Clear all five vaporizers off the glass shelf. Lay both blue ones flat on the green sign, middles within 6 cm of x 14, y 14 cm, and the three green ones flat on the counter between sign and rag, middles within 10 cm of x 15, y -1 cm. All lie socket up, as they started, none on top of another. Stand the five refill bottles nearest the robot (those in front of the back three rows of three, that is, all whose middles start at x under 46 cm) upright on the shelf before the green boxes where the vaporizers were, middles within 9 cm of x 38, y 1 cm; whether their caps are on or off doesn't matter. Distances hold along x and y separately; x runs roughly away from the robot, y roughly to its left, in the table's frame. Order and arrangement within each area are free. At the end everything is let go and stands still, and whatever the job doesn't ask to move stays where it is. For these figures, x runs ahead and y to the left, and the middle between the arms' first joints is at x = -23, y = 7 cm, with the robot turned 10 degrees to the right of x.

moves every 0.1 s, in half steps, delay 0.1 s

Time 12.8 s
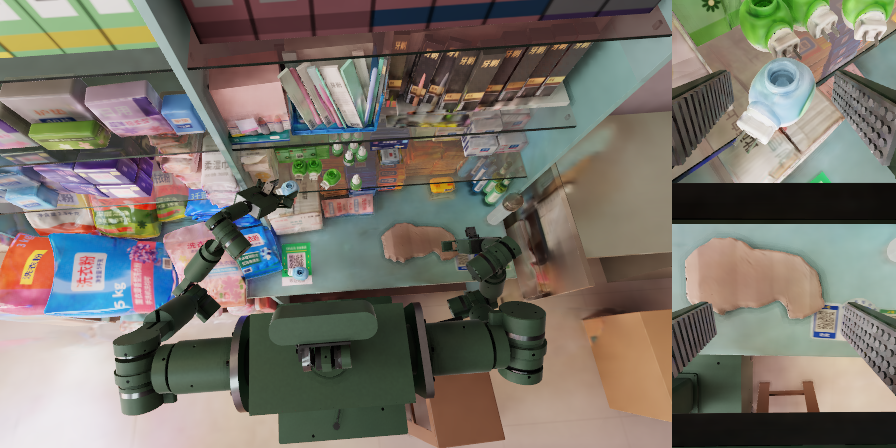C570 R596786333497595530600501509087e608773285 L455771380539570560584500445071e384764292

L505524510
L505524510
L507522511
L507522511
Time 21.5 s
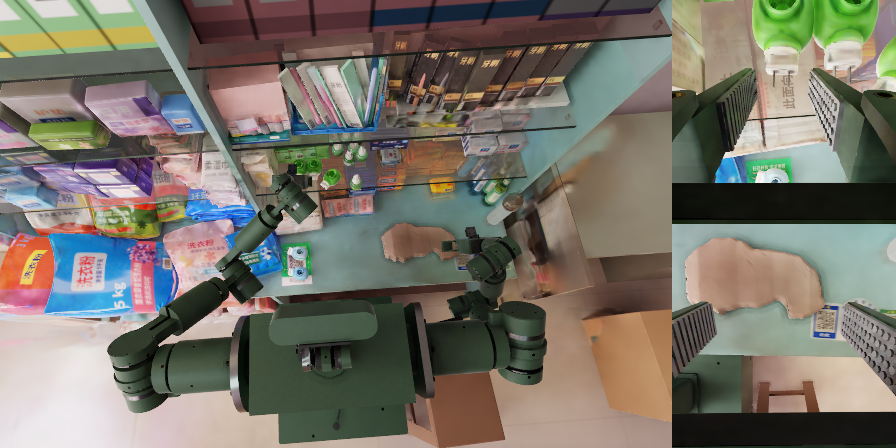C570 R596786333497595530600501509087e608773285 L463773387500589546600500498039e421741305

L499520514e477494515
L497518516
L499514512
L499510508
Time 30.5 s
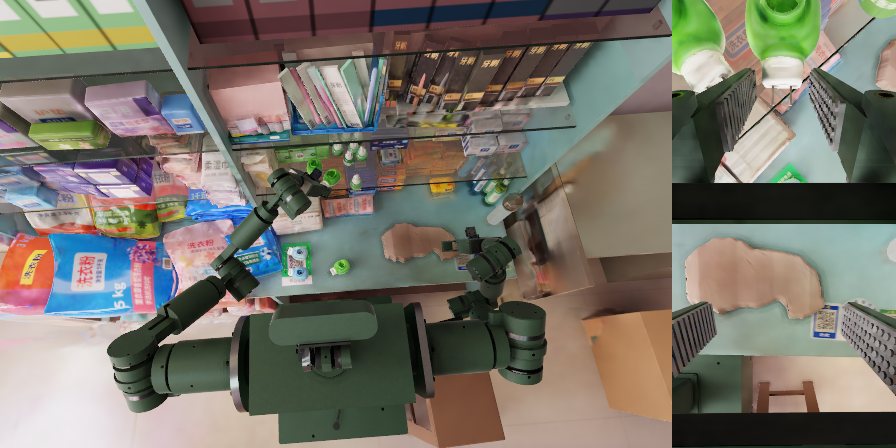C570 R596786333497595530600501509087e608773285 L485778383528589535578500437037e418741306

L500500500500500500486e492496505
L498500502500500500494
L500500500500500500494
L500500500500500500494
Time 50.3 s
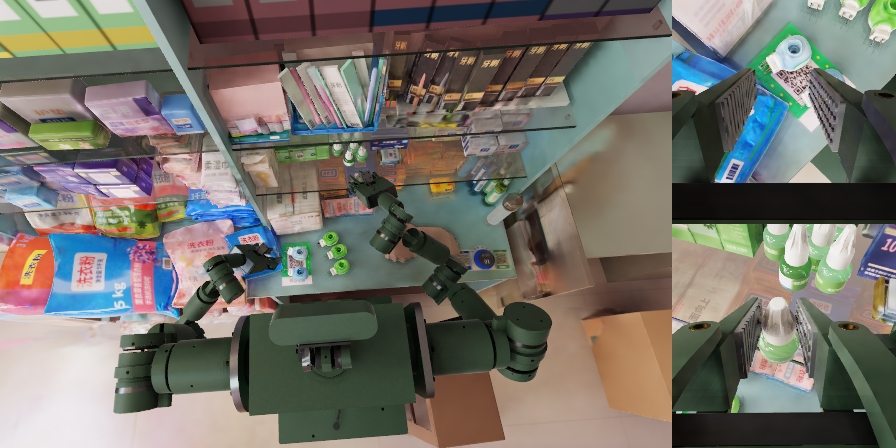C570 R512765387471570566592500540025e582759306 L440805330527591530574500433039e380778266

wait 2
R496500504e496498502
R481498515e486492505
R464494530500498502490e471486508
R449490541e459480509
R435490544500498502490e449472511
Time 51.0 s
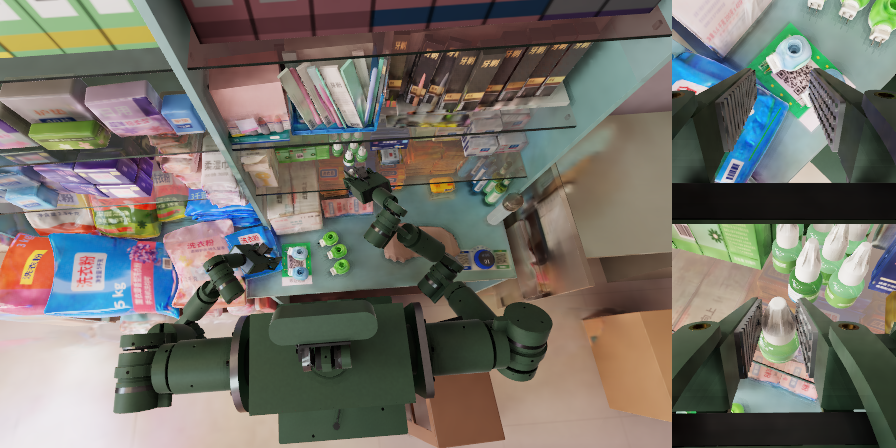C570 R506764392470569565591501541025e577756307 L440805330527591530574500433039e380778266

R423492545502496502490e443470508
R417494543502494502490e440466504
R412498534500492500490e436460504
R408502526498492500490e436458500
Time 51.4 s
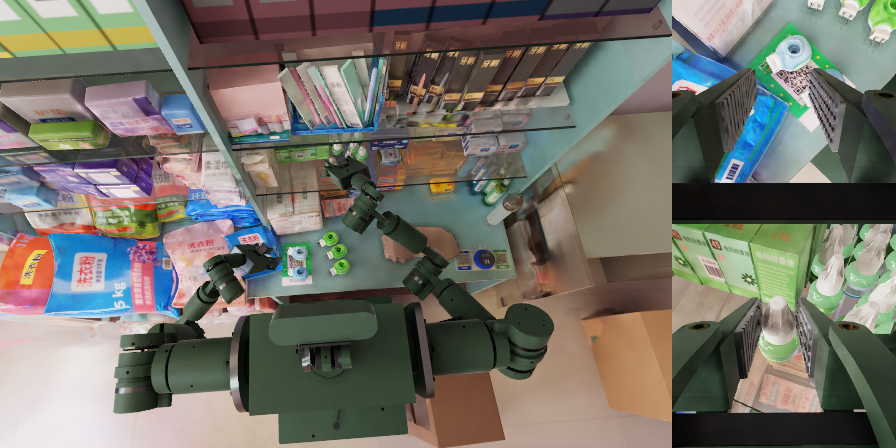C570 R489763402466568565590502544025e565749309 L440805330527591530574500433039e380778266

R411506518500490498490e440458496
R415510506500490496490e446462492
R426512499498490498490e453466491
R438512496500490498490e461472489
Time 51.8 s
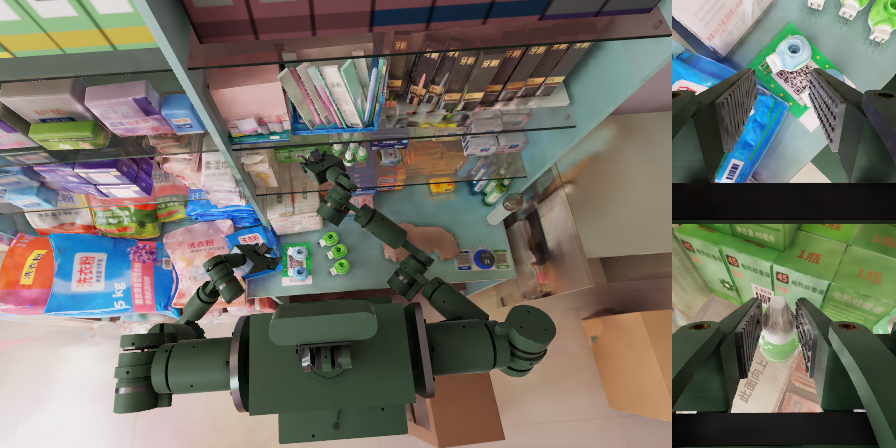C570 R470764405463569562586502550025e553741308 L440805330527591530574500433039e380778266

R454512495500494496490e472478492
R474506494e484486497
R492500497e494496498
hold
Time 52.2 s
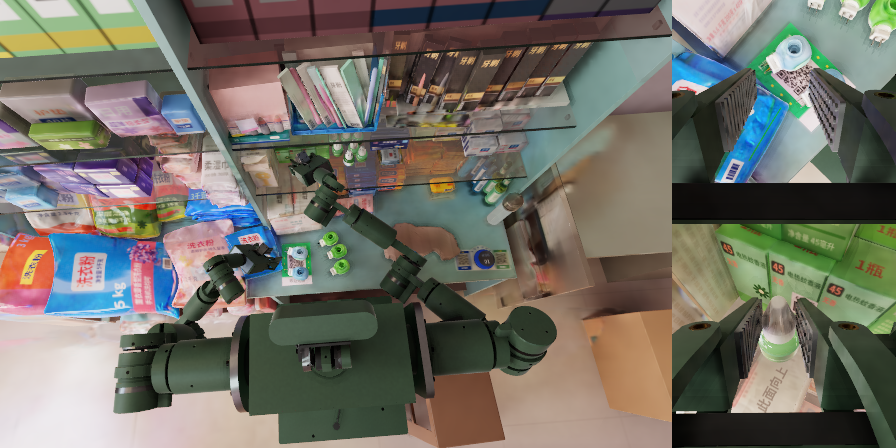C570 R462766404462570560584500554025e547737307 L440805330527591530574500433039e380778266

hold
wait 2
R500508500
R500514500
R500514500
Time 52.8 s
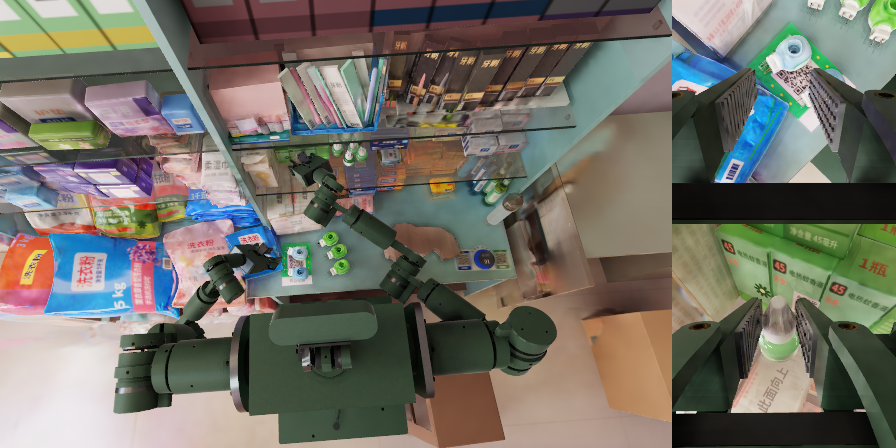C570 R461767404462570560584500554025e547737307 L440805330527591530574500433039e380778266

R500510500e523500518
R502506500500500500518e523498520
R506500504502500500519
R500500500500500500515
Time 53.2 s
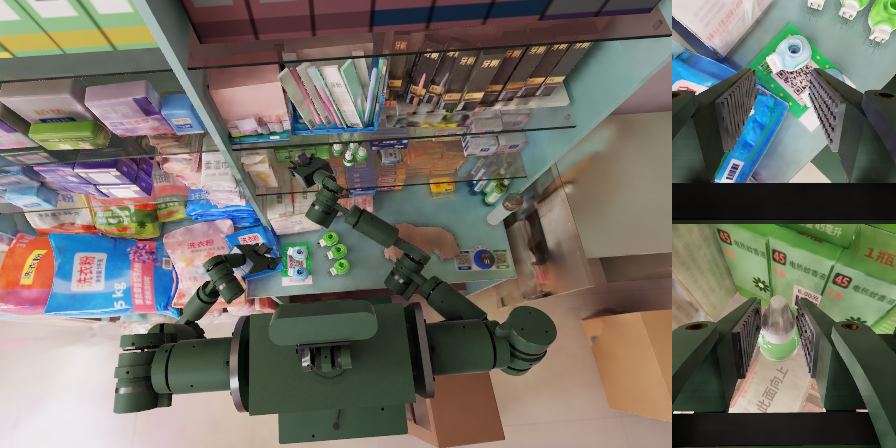C570 R461769404461570560584500554032e550737308 L440805330527591530574500433039e380778266

R500502500500500500505
hold
hold
hold
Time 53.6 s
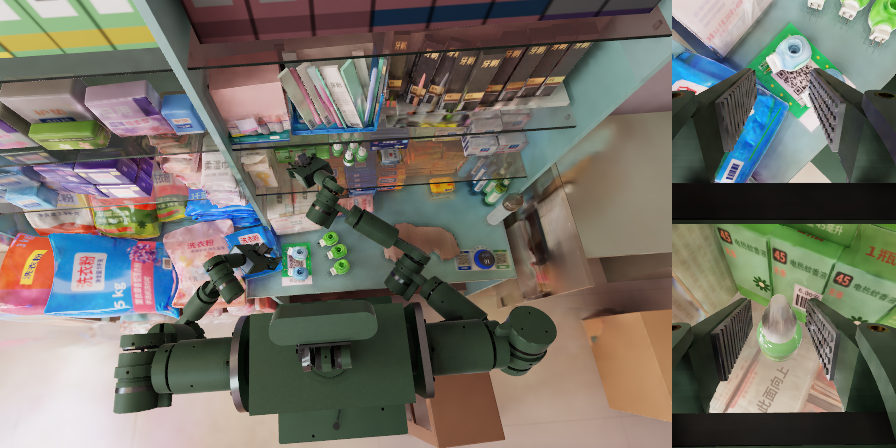C570 R461769404461570560584500554041e550738308 L440805330527591530574500433039e380778266

R509484487
R518470473
R520466467
R522462463e527504516
R511478479e523498518
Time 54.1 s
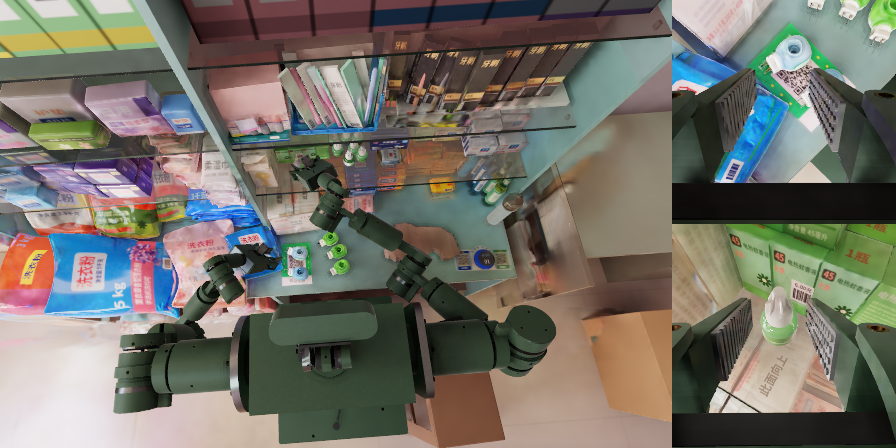C570 R465763398461570560584500554041e552740308 L440805330527591530574500433039e380778266

R504496500
hold
hold
R522500507498502500500e510506505
R581498523498508500500e538524509
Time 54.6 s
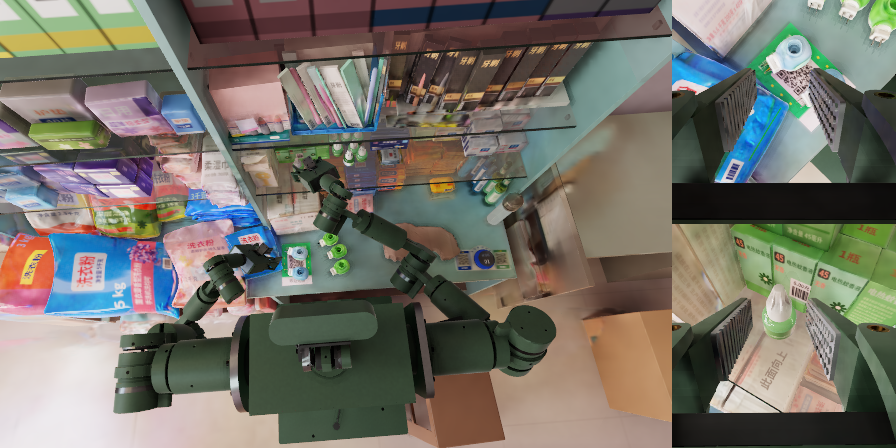C570 R467761397461570560584500554041e556741310 L440805330527591530574500433039e380778266

R646498536500514500500e570546509
R682500536500518500500e584556504
R677500526500518500500e578550497
R621498514502514500500e552532495
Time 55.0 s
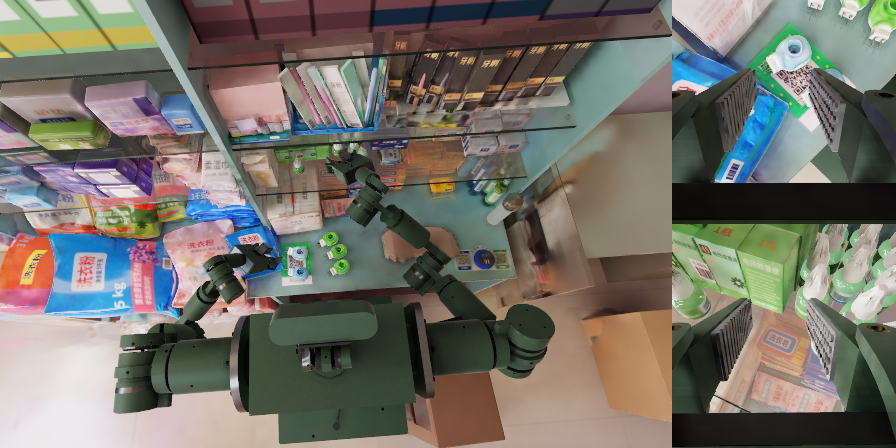C570 R499760403468570564590500544041e568749311 L440805330527591530574500433039e380778266

R546500505e520512497
R506502500
hold
hold
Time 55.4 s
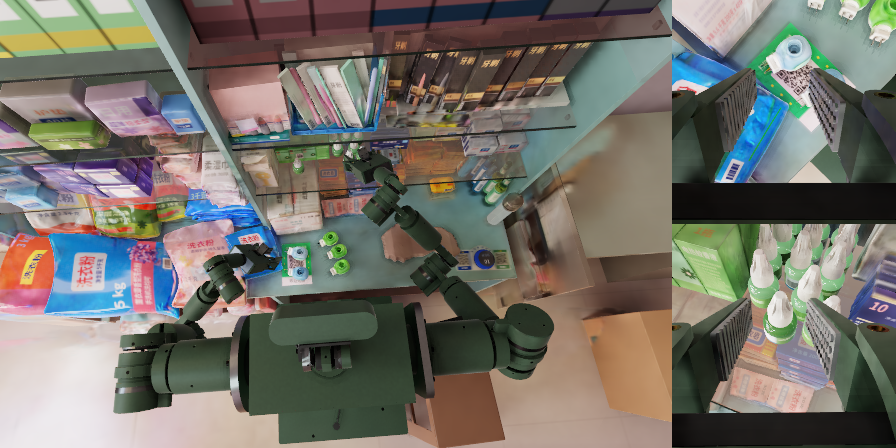C570 R510760405471570566592500540041e574752311 L440805330527591530574500433039e380778266

hold
R498508506500506500500
R493516514500510500500
R491518513500508500500
R493518514500508500500e502494506
R495518514e505494508
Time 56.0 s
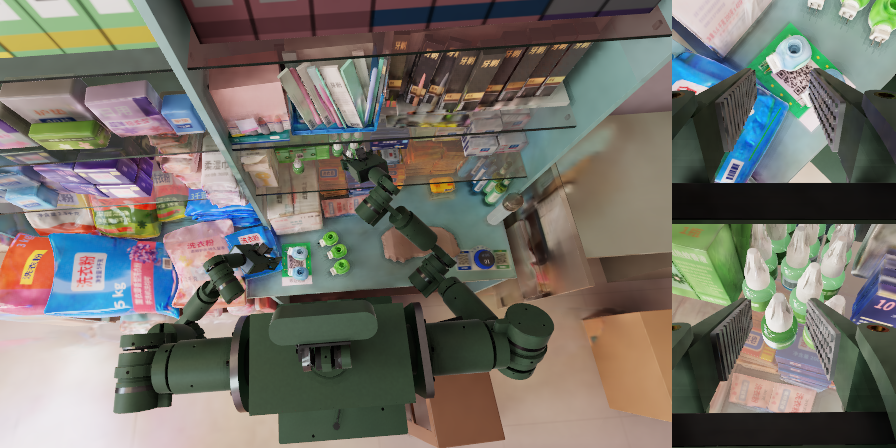C570 R508763407475569568594500534041e572752310 L440805330527591530574500433039e380778266

R497518514500502498500
R495518514
R495516514
R497510508
